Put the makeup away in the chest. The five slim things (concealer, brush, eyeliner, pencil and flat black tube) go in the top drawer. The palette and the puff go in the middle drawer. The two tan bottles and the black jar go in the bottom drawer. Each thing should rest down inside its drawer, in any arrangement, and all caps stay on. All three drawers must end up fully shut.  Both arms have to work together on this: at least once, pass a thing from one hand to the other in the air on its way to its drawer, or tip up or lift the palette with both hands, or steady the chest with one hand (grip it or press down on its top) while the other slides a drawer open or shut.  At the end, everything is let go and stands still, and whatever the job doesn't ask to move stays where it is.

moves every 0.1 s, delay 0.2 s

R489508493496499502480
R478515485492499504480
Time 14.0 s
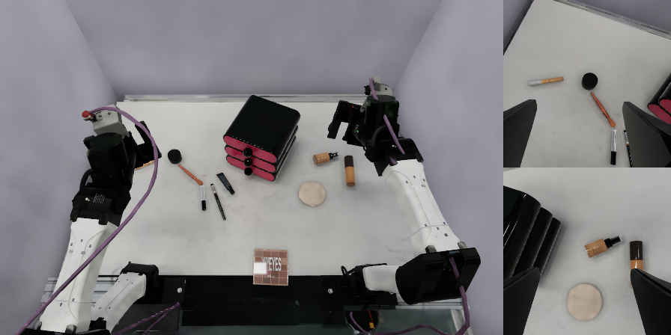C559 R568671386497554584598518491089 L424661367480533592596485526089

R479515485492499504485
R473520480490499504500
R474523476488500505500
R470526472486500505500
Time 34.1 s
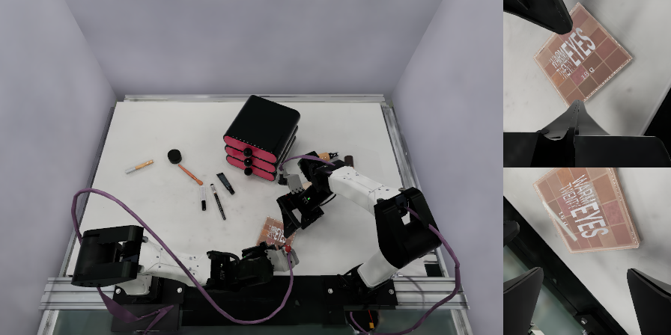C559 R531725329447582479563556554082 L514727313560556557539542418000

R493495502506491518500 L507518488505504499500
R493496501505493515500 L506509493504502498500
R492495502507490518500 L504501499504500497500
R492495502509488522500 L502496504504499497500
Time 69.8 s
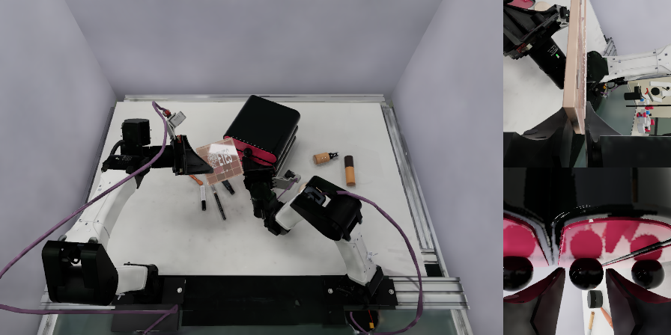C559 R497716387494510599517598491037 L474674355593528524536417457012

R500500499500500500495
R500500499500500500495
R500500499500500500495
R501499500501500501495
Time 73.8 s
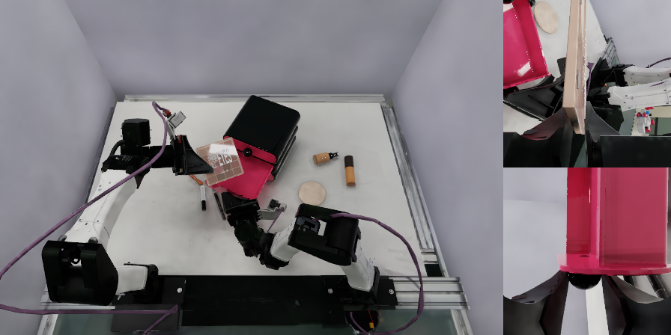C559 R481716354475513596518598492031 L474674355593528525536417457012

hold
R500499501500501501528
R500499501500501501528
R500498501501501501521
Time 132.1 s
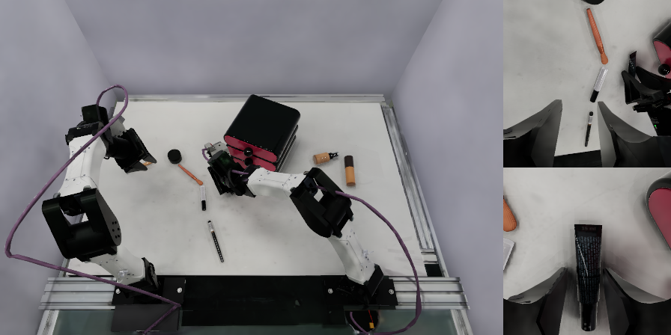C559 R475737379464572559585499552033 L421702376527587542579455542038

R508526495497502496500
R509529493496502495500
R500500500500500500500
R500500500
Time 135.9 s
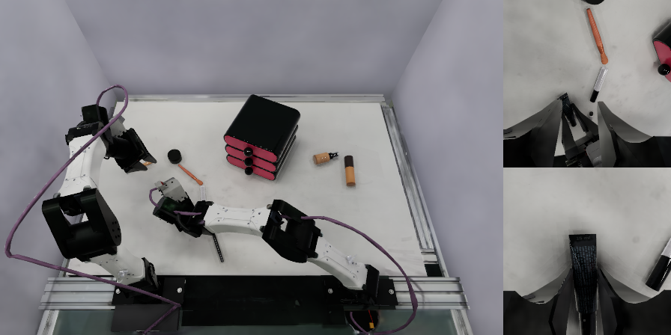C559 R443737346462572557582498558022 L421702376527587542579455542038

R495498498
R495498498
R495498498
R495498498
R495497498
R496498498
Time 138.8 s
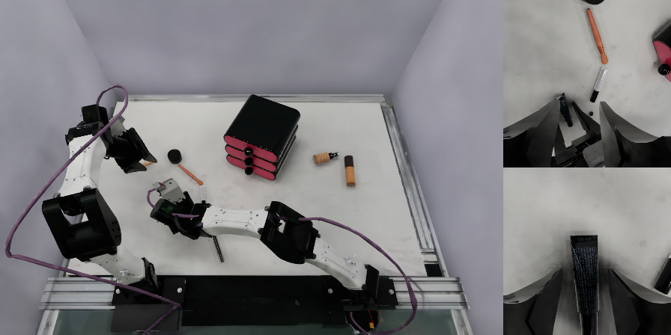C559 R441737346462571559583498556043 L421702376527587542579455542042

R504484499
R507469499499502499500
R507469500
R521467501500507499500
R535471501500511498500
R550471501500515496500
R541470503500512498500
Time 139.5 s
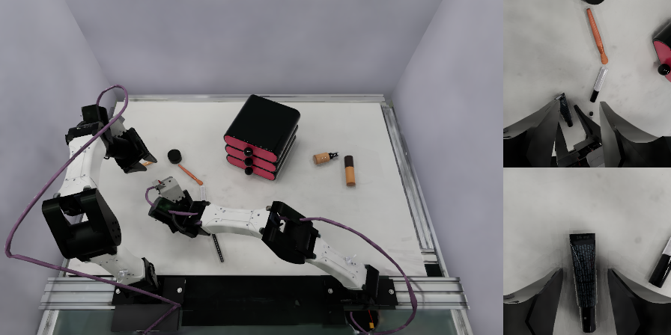C559 R444735345466573559585497553043 L421702376527587542579455542042

R543471506501514499500 L507503499499502502500
R547475508501515500500 L514507498499504505500
R557480509501518498500 L520510497498505508500
R547481510501515499500 L517510496498505507500
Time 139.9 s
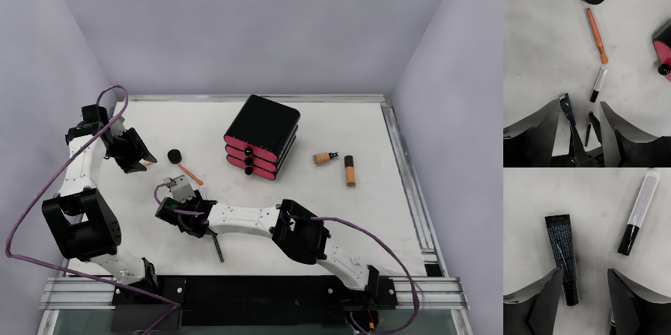C559 R454731344474574562590495544043 L421702376527587541580456541042

R546477514503517501500 L519510495499505510500
R549476516503518502500 L519510494501505512500
R558476515503520502500 L524513493501506515500
R547476514503516502500 L520509495502505512500
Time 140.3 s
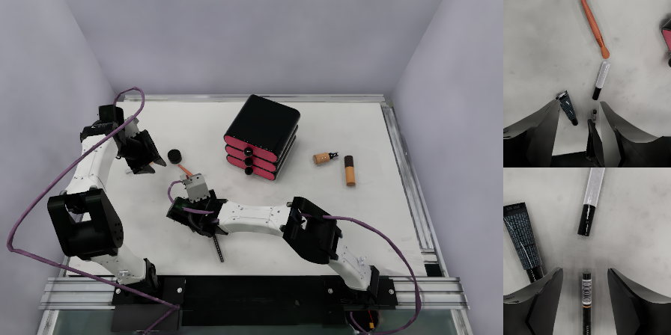C559 R466729345483574565595494531043 L428706374523590537586463536042

R547475515504517504500 L519509497503504513500
R548476514504517504500 L518510496504504514500
R556479514504519504500 L522512494504505515500
R558476516505521506500 L529512492505507516500
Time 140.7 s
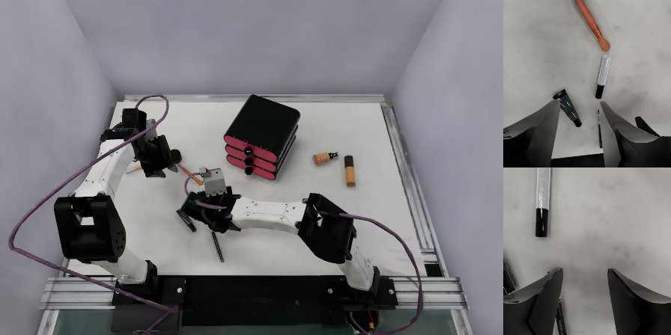C559 R477726348490573568598497517043 L436709371516592535592473528042

R559475516506522507500 L529512493507507516500
R556477514506520506500 L525512494508506516500
R556479513507520507500 L525513493510506515500
R557481513507521507500 L527513494512506515500
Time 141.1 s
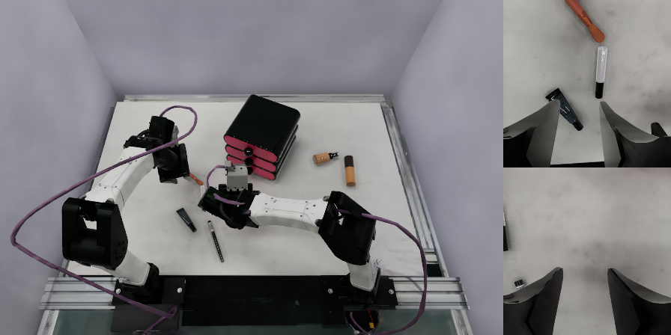C559 R491721351498571571600503499043 L448714367509593535598485514042

R554483511507520506500 L525512494512505513500
R552482512508520508500 L518520498511503510500
R550483510508518507500 L509527503510500507500
R549486508508517506500 L502531505509498505500
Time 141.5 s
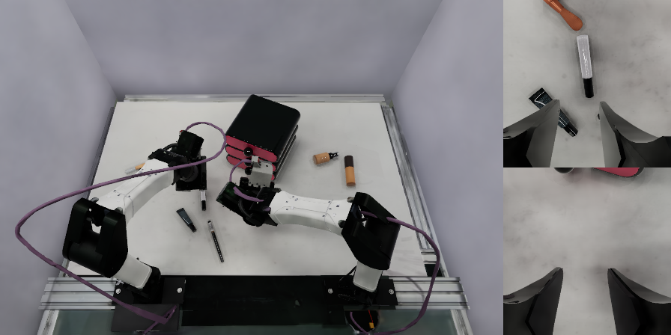C559 R506717354507567574597511481043 L459721362503591541600497500042

R539487508507514505500 L501525507508497504500
R533489506507512505500 L502515509507497503500
R531492505506511504500 L502508509505498502500
R531493504505511503500 L499505507504497502500
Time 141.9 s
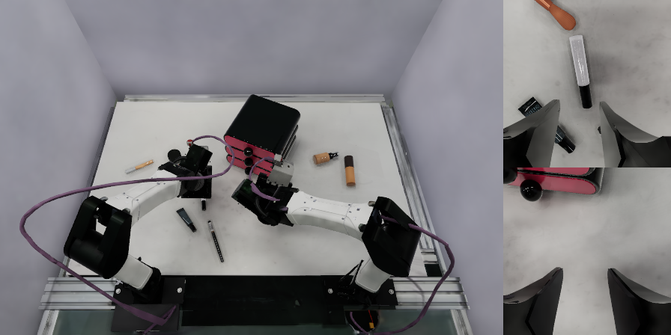C559 R514714355511564576594518471043 L459727361501589545600499500042

R529492504505510502500 L498505504503497502500
R526492504505509502500 L497506502502497503500
R526495502504507501500 L497506501501497503500
R526495502504507501500 L496506501501498503500
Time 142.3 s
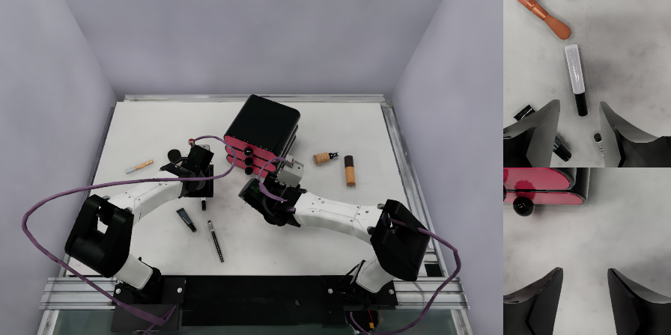C559 R518713356514562577591523464043 L460726363501588547600498500042

R525495503504507501500 L497506500501498503500
R524494503504507500500 L497506500501498503500
R521495503504506500500 L497506500501498503500
R519496502503505499500 L497506500501498503500
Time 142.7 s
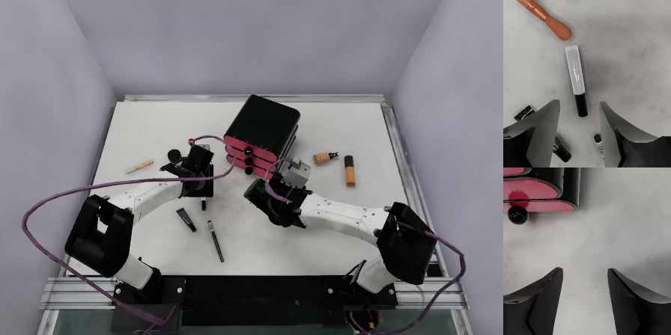C559 R522713356516561577589526461043 L460726363501588547600499500042

R517497501502504499500 L497506500501498503500
R516497501502503498500 L497506500
R516497501502503498500 L498505500
R516497501502503498500 L498502501
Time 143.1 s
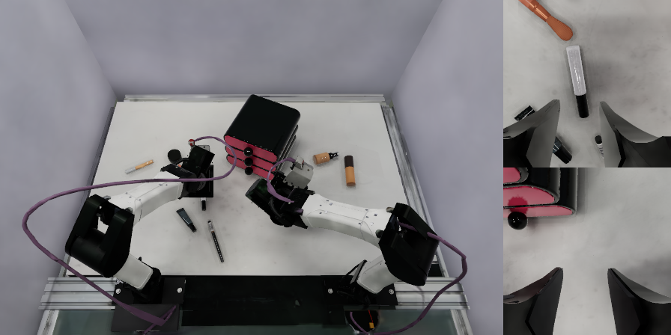C559 R522713356516561577588527460043 L459727363499588548600500501042

R516497501502503498500
R515497501502503498500
R515497501502503498500
R513497501502503498500
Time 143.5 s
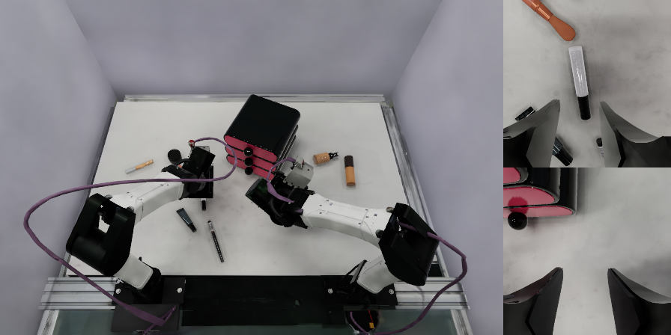C559 R523713356517561578588527460043 L459728363498588548600501502042

R511498500
R511499500
R511499500
R510499500
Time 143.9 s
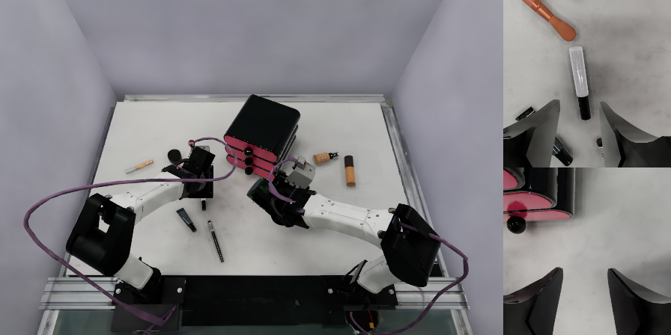C559 R523712357518560578587527460043 L459728363498588548600501502042

R510499499
R510499499
R510499499
R510499499
R510499499
R509500499
R508500500
R506501499
R504502499
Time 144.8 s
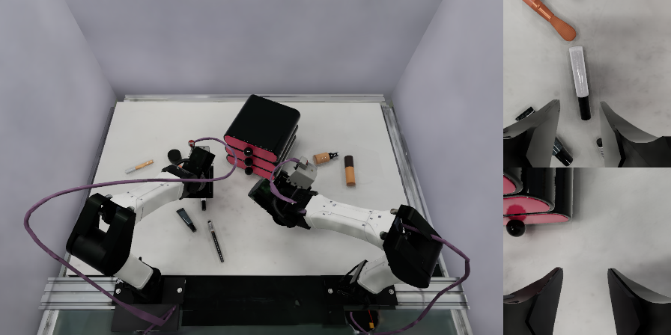C559 R525711357519559579587527459043 L459728363498588548600501502042

R504502499
R503502499
R503502499 L500503498499498500500
R503502499 L499505497499497500500
R503501499 L499507495499496500500
R503502499 L498508494500495500500
R503501499 L498509493500496501500
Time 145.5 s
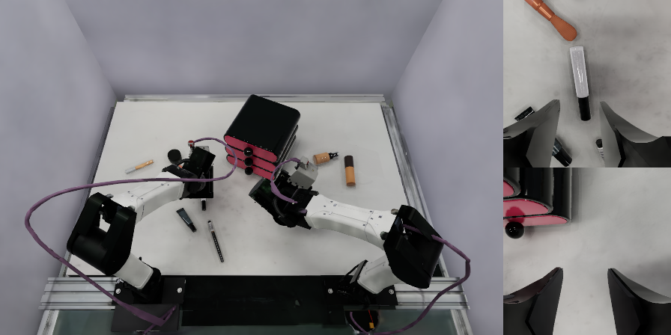C559 R525711357519559579587527459043 L458729363497588548600501505042

R503502499 L499510494500496501500
R503502499 L499509496500497501500
R503501499 L499509496500497501500
R503501499 L498510497
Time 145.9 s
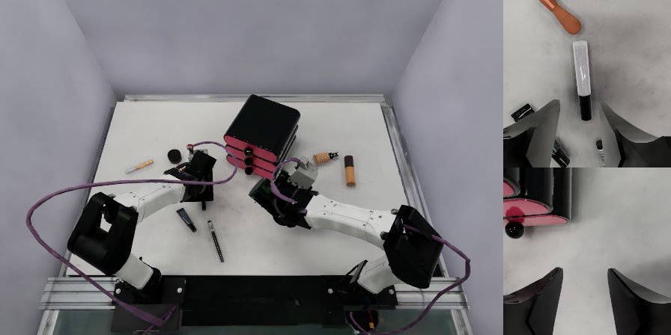C559 R525711357519559579587527459043 L458732361494588547600502508042

R503502499 L499510497
R503502499 L499509499
R503501499 L500509499
R503502499 L500509499
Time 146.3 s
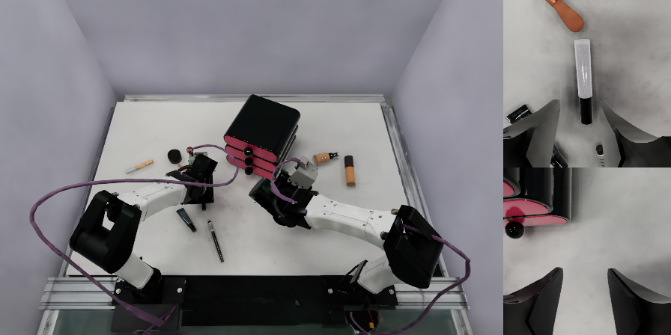C559 R525711357519559579587527459043 L458734361493588547600503510042

R503501499 L500508499
R503501499 L500509498
R503502499 L500509499
R503501499 L500508499
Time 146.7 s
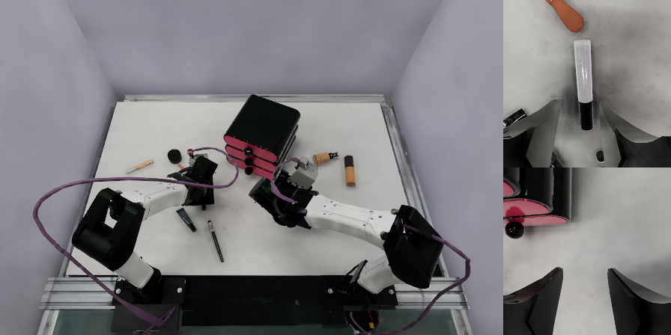C559 R525711357519559579587527459043 L458737361493588547599502510042

R503502499 L500509499
R503501499 L500509499
R503501499 L500508499
R503501499 L499511497
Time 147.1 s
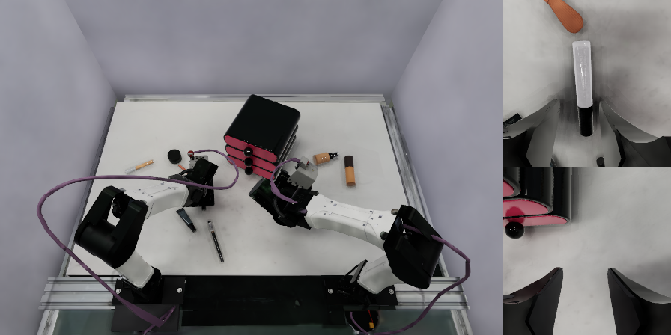C559 R525711357519559579587527459043 L458738361493588548599502510042

R503502499 L500500500500500500500
R503501499 L500500500
R503501499
R503501499
